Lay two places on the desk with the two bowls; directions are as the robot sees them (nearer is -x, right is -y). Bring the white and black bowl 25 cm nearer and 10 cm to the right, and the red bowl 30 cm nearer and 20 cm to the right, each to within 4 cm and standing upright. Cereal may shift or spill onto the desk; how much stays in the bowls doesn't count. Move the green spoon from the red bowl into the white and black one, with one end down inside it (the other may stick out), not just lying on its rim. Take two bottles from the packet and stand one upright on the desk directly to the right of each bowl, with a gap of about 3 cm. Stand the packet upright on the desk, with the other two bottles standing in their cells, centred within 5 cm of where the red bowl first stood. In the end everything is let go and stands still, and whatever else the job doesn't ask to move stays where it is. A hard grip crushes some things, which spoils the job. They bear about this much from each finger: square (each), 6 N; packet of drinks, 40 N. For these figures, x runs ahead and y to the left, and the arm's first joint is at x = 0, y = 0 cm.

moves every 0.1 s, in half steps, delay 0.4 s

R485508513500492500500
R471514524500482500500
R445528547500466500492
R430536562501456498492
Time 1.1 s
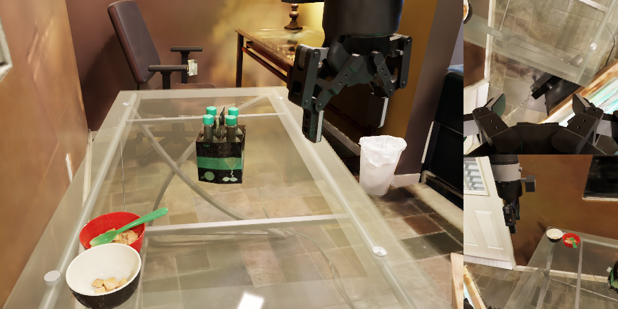C526 R531547355501600502589499545085

R411548580501444498486
R404550584499440497494
R400552588498438499488
R400552588499438497494
R400556588501438498488
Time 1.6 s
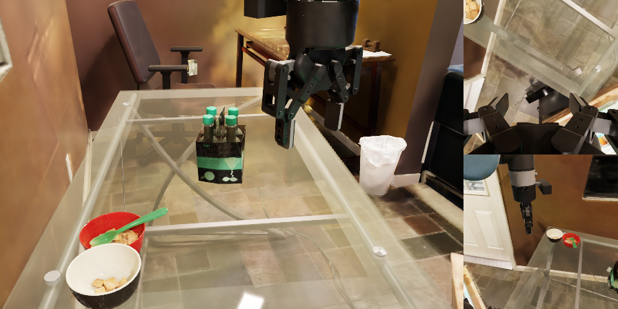C526 R521552364500600502577498564077

R401558587501436498493
R404564584500436500488
R405570582500436500493
R410580577501438498487
R412584576501438498493
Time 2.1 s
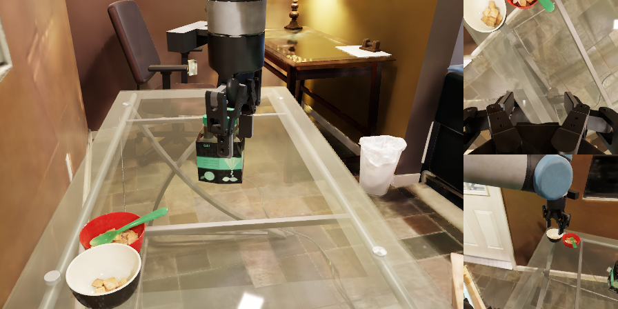C526 R498564385501600502537498593062

R427578563501446498489
R438570553500452500500
R460550534500468500495
R471536524500478500500
R489516510500492500500
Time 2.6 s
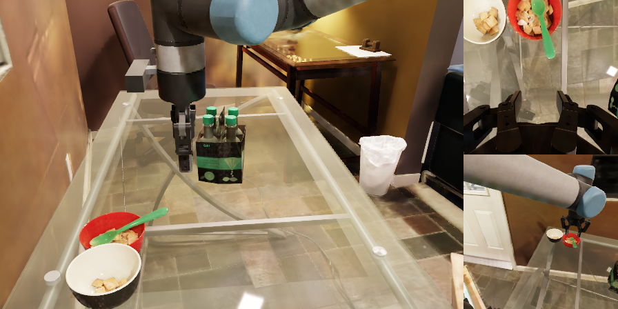C526 R477581403500600503488497599045

R496508505
hold
hold
R494518495502500501500
R486534492504500500500
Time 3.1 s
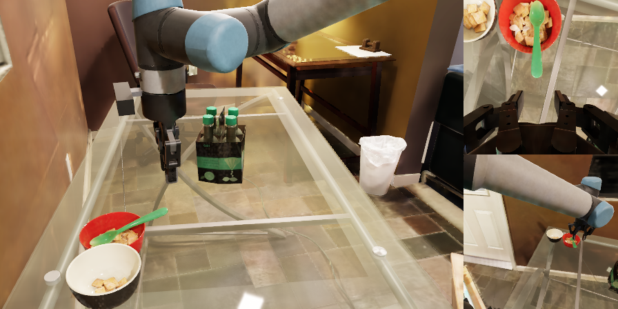C526 R469590410499600503468497595040

R476564485506500501500
R472584480506502501500
R480588482
R492576490
R502556496501500498490
R503544497501500498490
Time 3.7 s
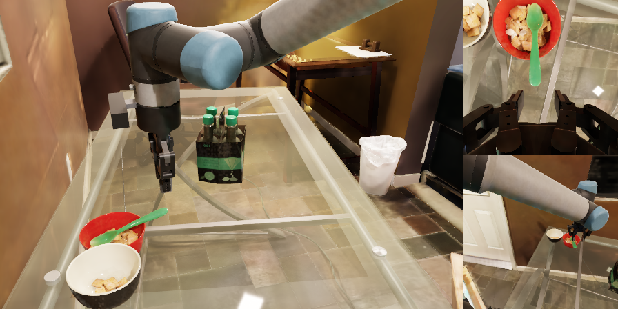C526 R466597409498600507468493595040

R505526494501500498491
R505518494
R506510492498500499470
R505510494498500499470
R505508494498500499471
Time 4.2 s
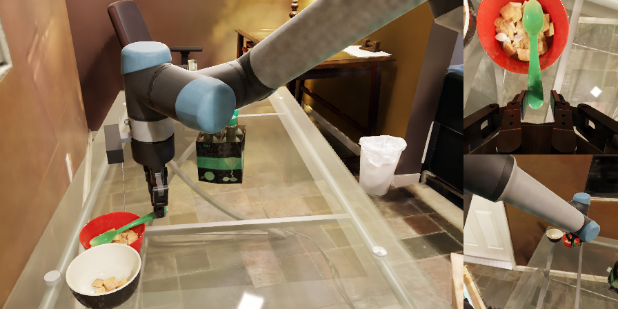C526 R463609409497600509469490595031

R506506496499500497480
R503504497498500499479
R503502497498500499480
R501488498
R501472498
